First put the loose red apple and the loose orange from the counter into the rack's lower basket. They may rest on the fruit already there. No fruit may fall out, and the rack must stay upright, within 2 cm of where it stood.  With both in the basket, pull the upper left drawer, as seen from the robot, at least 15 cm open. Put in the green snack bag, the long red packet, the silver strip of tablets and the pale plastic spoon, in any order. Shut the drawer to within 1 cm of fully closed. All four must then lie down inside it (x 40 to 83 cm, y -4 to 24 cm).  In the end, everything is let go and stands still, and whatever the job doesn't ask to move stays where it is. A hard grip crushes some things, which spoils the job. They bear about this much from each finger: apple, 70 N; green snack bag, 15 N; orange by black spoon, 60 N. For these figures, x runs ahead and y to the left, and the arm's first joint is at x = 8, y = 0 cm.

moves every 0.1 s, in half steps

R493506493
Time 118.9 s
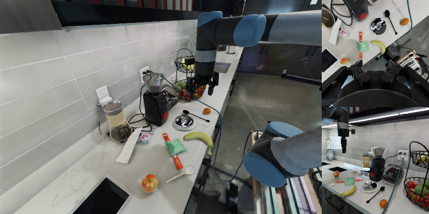C533 R541574377501600499593500536085

R487512486502500502500
R469528465505498503500
R453544446509496504500
R429566418511496506500
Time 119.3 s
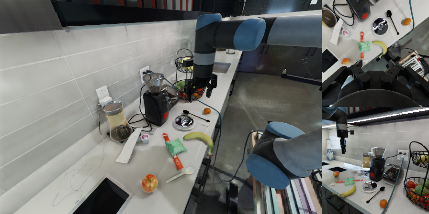C533 R537577374499600501593500537085

R411584397516494507500
R395596380518494507500
R387606369520492508500
R384610364520492508500
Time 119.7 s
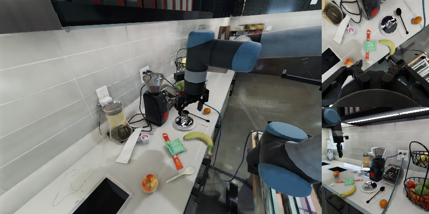C533 R525587361496600508592500539085

R381612360520492508500
R381614358520492508500
R381614358520492510500
R381614358520492510500
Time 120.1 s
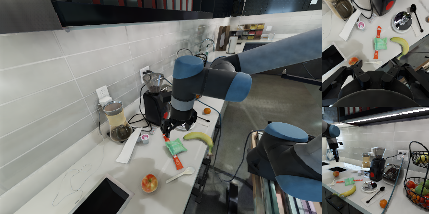C533 R510600345492598516591501542085

R383614358520492510500
R382612356520492510500
R380610356522492508500
R388616373520494508500
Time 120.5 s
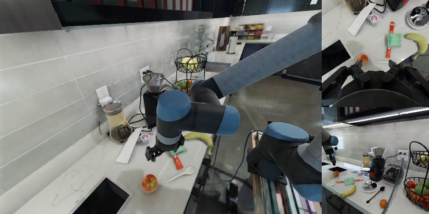C533 R495613328487596525589501545085

R395622390516494507500
R415618421511496506500
R432614446507498503500
R453592466
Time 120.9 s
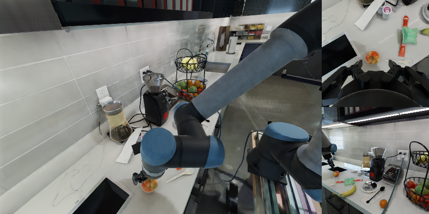C533 R484627318484594529588501547085

R468572480
R482548489
R491530494
R495518497
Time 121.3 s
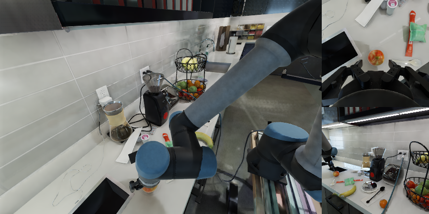C533 R481633316484594530588500547085

R498510498
R500506498
R502504498
hold
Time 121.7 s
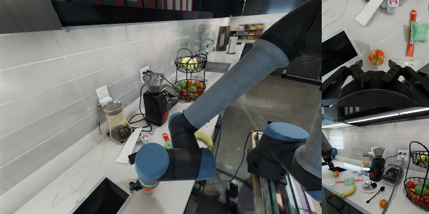C533 R481634316484594530588500547085

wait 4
R501512506
R500524512
R498546521
R496566529
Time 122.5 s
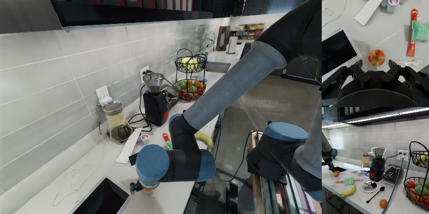C533 R481637317484594530588500547085

R493568528
R493562526
R496544519
R496530513
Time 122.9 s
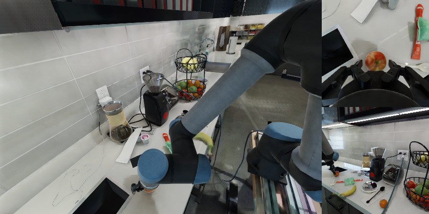C533 R480644319484594530588500547085

R500516508500500500460
R501510504500500500460
R501506504500500500460
R501504504
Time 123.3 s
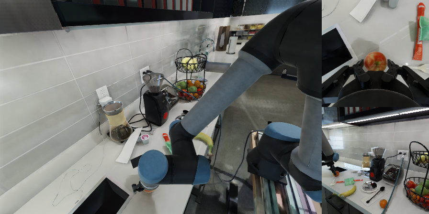C533 R480645320484594530588500547070

R501502504500500500460
R500502502500500500460
R500502502500500500460
R502502500500500500460
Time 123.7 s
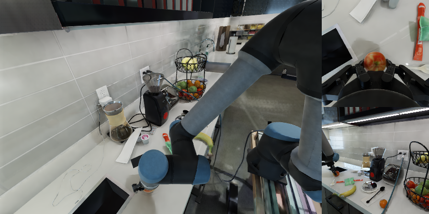C533 R479645320483594530588501547064

hold
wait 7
R504490501
R506480501
R513446504
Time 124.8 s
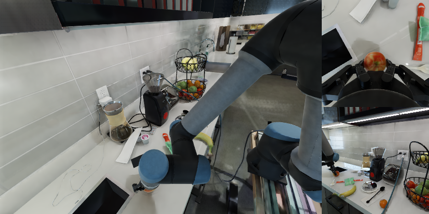C533 R480645320483594530588500547064

R517414505
R529372513
R541338521502498502490
R561330553505496503490
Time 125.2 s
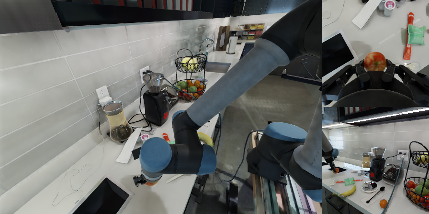C533 R483632322484594530588500547064

R579334582507492507490
R599370619512490508490
R610406646514488511490
R617436663517486513490
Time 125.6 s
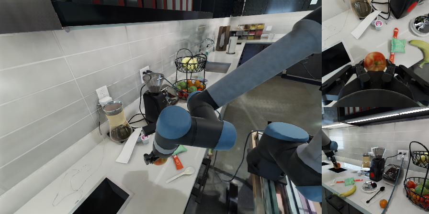C533 R494616335480592533586500551064

R619454672519486513490
R620464676519486515490
R620468676521486514490
R620470676521484514490
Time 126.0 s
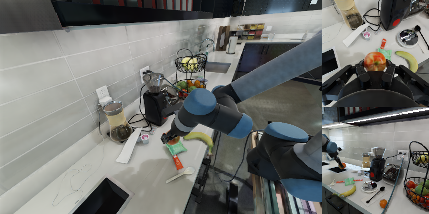C533 R508611356473588539583501556064

R620470676521484514490
R620470676521484514490
R620470676521484514490
R620472676519484515490
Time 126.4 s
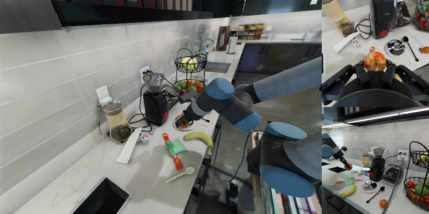C533 R522608378465583543579501561064

R618474677519484515490
R618476677520482517490
R616476679521482516490
R616476679521482516490
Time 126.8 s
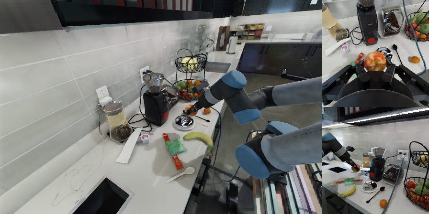C533 R536606399457578546574502567064

R615478681520482517490
R615480681520480517490
R615482681518480517490
R615482683518480517490
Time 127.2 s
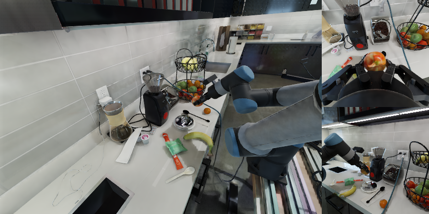C533 R550604421448572547568501573064

R616484685518480517490
R616484685516480517490
R616486687516480517490
R610488678516480517490
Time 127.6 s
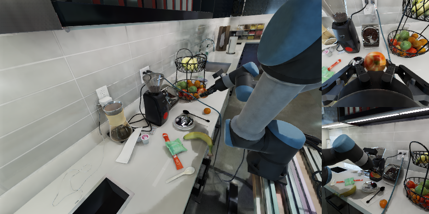C533 R563603443439565546562501579064

R604490669513480516490
R590492648513482514490
R578494627511486512490
R558494597508488509490
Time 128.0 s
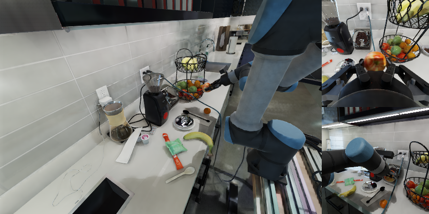C533 R574602462432559545555500583064

R543494573505492507490
R528494548505494503490
R516496528
R509496517
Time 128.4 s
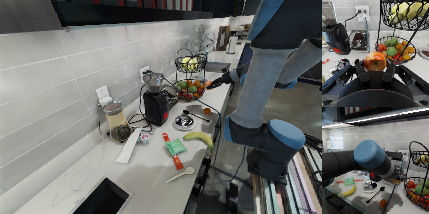C533 R578602468430556544553500585064

R503496507
R503496506
R501494504
R500496502
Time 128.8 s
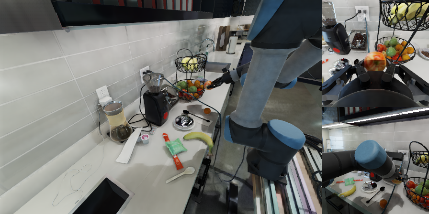C533 R579602469430556544553499585064

R500496502
hold
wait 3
R505500507500494500490
R511502516502488502490
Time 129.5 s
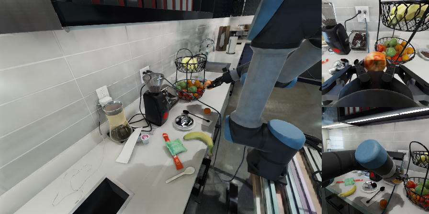C533 R579602469429556543552499585064

R526506540506470501490
R543508563510456500490
R565512593516432501490
R584516616520414500490
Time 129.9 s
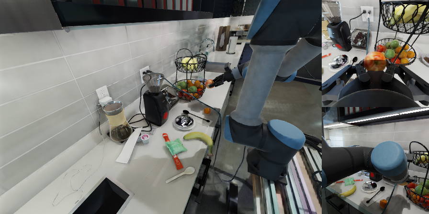C533 R584603476423555533537496593064

R586518640523400502490
R585520657525392503490
R558520674525388503490
R530520686525386503490
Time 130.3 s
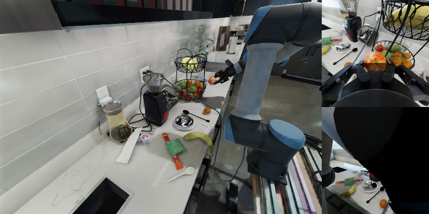C533 R594604496416554503495486599064

R498520688523392504490
R475522686521400504490
R438540644517416503490
R408556603515432503490
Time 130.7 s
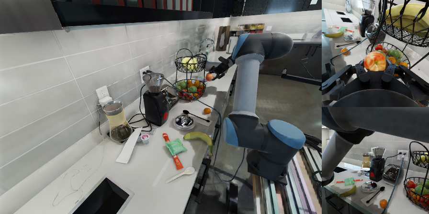C533 R593606518420554474457477587064

R395568547511452502490
R395572504506468501490
R411566483502482500490
R428560473500490500490
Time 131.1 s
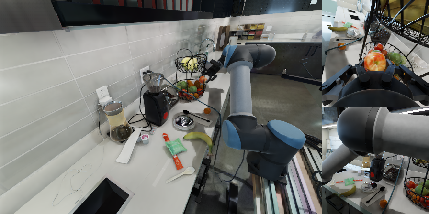C533 R581614521424554464444474578064

R444550474
R457538478
R471524485
R480514490
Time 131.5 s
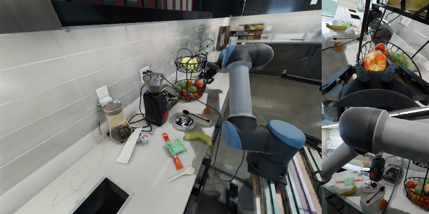C533 R576619519425554462442474578064

R487506494500500500514
R491502496500500500514
R493500497502500500514
R495498497502500500514
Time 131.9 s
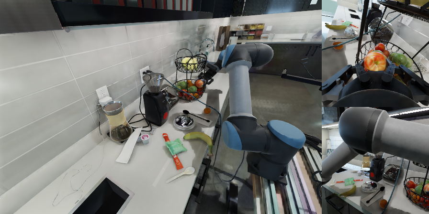C533 R575620518425554462443474578070

R495498497502500500514
R498498498
hold
hold
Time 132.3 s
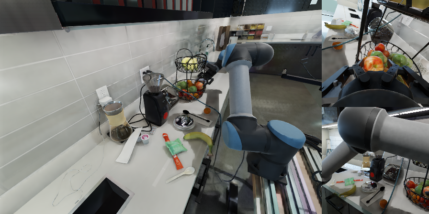C533 R575619518425555463443474578078

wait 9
R509498504
R518492509
R543476522
R568460534
R588444544498504498500
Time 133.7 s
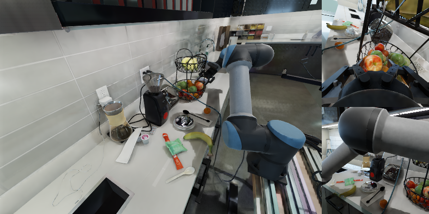C533 R579616520425555463443474577078

R602434552496506499500
R596442524491524496500
R589452495487538494500
R562478453480562492500
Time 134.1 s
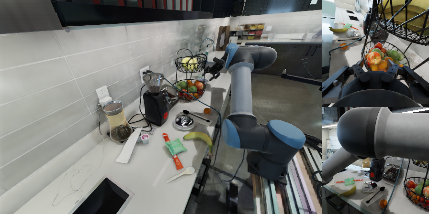C533 R590609524423555467449477583078

R538498421475582488500
R517514399471596485500
R501524382468606484500
R492528373468610484500
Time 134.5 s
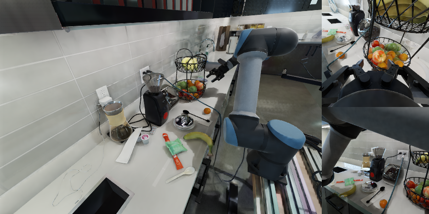C533 R593610514419558491482490598078

R487530370468614484500
R481530371468614484500
R477530372468616484500
R472530375468616484500
